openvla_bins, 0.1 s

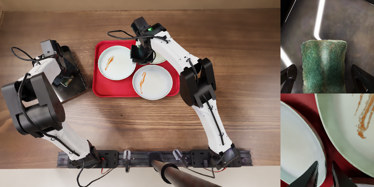R -20 -149 866, -32 28 91, 95 13 29, 21. L -371 -88 852, -33 7 94, 58 -77 26, 79. Camera 806, -1 -31 -95

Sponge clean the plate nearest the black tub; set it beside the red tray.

128 128 128 128 128 128 57 128 128 128 128 128 128 213
